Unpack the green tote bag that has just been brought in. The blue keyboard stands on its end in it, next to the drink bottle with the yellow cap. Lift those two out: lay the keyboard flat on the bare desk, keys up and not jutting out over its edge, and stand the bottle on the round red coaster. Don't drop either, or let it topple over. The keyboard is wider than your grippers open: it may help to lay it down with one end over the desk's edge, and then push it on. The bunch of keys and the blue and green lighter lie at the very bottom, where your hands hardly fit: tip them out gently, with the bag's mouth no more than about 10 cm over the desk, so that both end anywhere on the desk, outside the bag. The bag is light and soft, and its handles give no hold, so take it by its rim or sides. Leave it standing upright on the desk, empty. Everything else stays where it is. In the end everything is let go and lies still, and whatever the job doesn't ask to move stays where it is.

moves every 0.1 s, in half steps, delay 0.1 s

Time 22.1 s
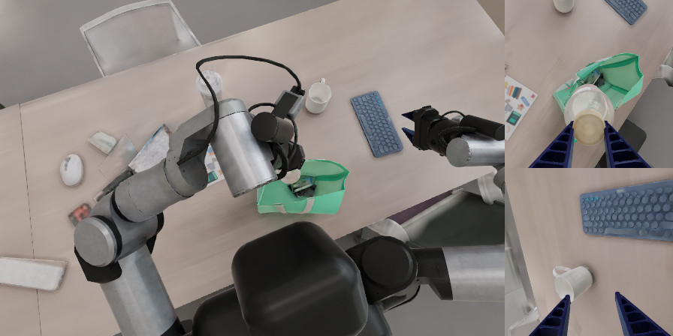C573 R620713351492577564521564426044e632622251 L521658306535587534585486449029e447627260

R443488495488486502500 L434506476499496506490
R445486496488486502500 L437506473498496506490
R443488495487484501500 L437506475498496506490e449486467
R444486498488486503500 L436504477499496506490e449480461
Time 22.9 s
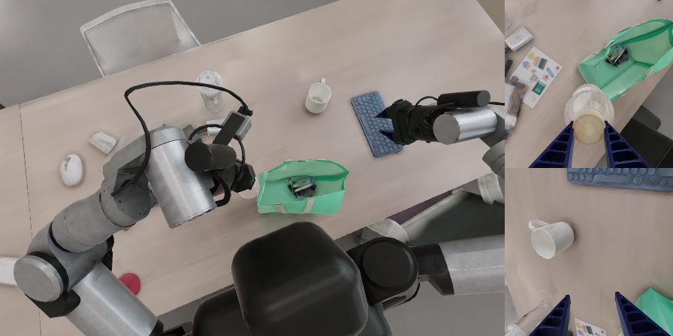C573 R598709347479587544536549421044e631624258 L495659296526590535588492453029e428625248

R446486499488486503500 L441516470498496506490e455486448
R444484498488486503500 L442518473500494504490
R447484497488486502500 L445524470498494504490
R444484498490486502500 L447526466
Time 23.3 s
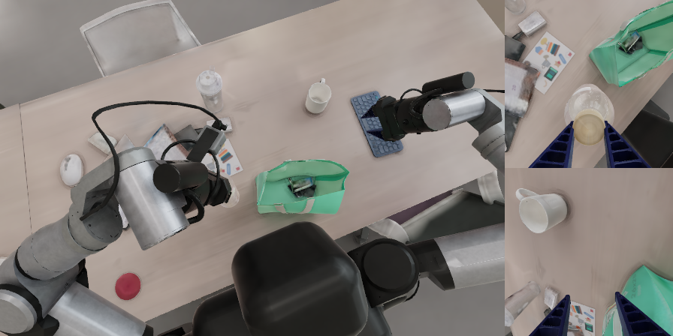C573 R587707346474591533544541420044e629626265 L482662290522591535590495456029e418624238

R444484498488486503500 L449528467499496502490
R445486496488486503500 L449530467499494502490e464502437
R447486497490486502500 L452532464499494502490e465502433
R447486492488486503500 L450536464499494502490
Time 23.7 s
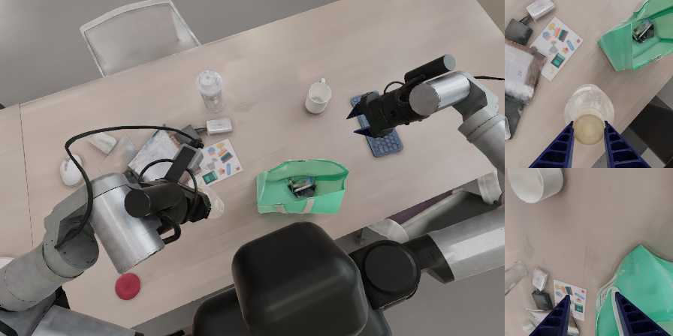C573 R576705344470593521552534422044e626628274 L471667283520591536591496459029e410626226

R447486492488488503500 L453538463497496501490
R449488491488488502500 L452536464497494501490
R449490487488486503500 L452536464
R449490487488486503500 L452536464499496502490
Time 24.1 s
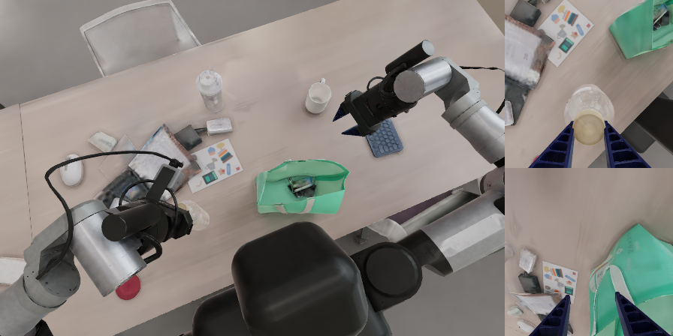C573 R565703341467594509559528424044e622630282 L461675275518592536593497462029e405628211

R450492485488486502500 L453538463499494502490
R449492483488486503500 L453538463498494499490
R451494481486486503500 L453536463498494499490
R453494482488486503500 L451536462497494501490
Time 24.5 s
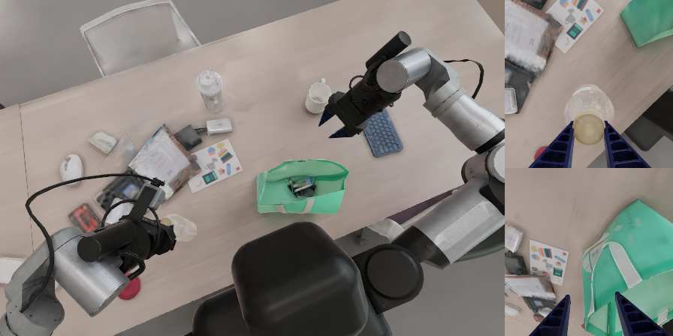C573 R555702337466594496567521429044e616632289 L451681268516592537594498465029e404627193

R453494478488486503500e466496529 L451538462497494501490
R454496476488486502500e464494528 L451540462497492501490
R458500476487486501500 L452540460498492499490
R457500473486486503500 L454538461496494498490
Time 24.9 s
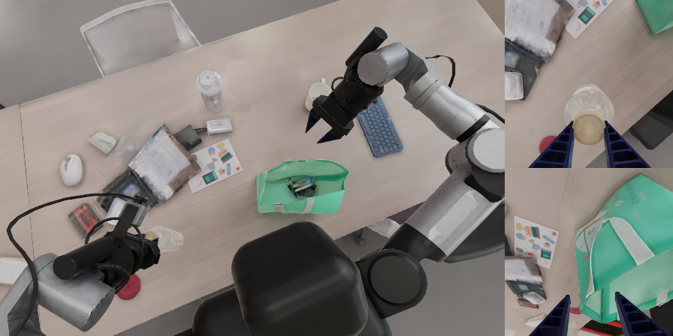C573 R546702333466593485573516434044e610633295 L442688261513592537595499468029e409623178

R458502471488486502500 L452538460496492500490
R457500469488486502500 L454538461498492499490
R458500467486486503500 L452538460498494499490
R459502468486484503500 L451538462498494499490
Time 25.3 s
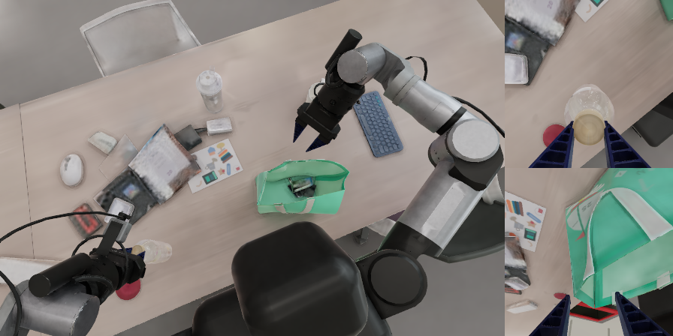C573 R537703325467590470580510441044e602635300 L431696252512592537596499472029e417619165

R460504466486486503500 L451536462498492499490e531484474
R459506463486486503500 L451536462498492499490e528484479
R461506464486486503500 L450538459498492499490
R461506464486486503500 L449538461498492499490
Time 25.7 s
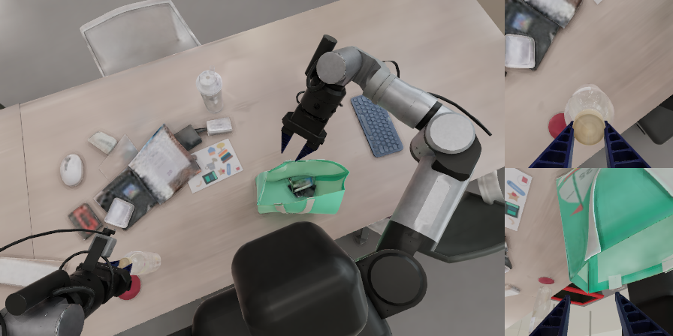C573 R529703318469586459586506449044e595637304 L422702246510592537597500474029e423617160

R461506464488486502500 L449536461497492501490
R460506461487486501500 L449536461497494501490
R460506461486486503500 L449536461
R461506464486486503500e451508512 L450536459
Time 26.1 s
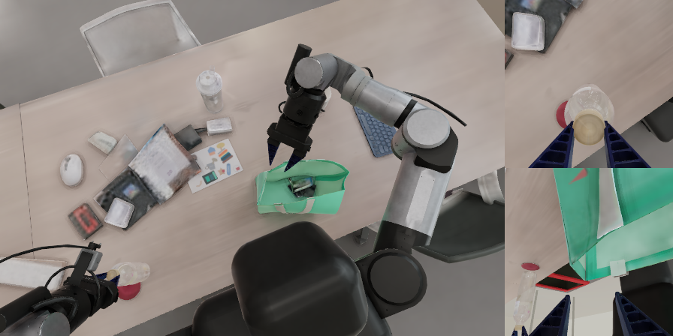C573 R520705309474580447591502459044e586641308 L410710237508593537597501477029e425617157

R466506468488486502500e452504510 L455534463
R472504475491490501500 L462528471
R476502479491492501500 L471522477
R488502488496496500500 L484514487
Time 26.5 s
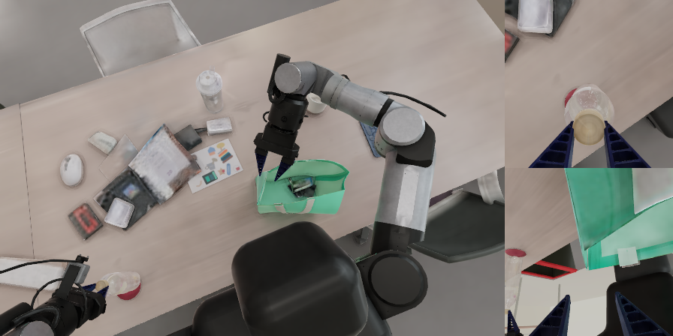C573 R513706302479575438595500467044e578643310 L402716231508593537598501478029e425619156

R494500498 L486512487
L486512487
L484512487
L489510491
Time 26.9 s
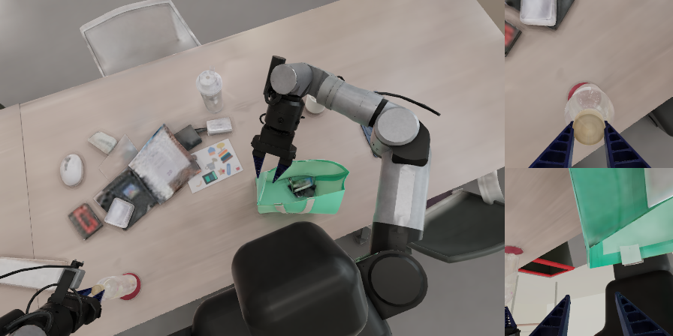C573 R512707302479575437595500468044e576644310 L399718228508593536598500478029e424620156

L491510492
L491510492
L491510492e497516492
Re496488498 L491508492e497516492
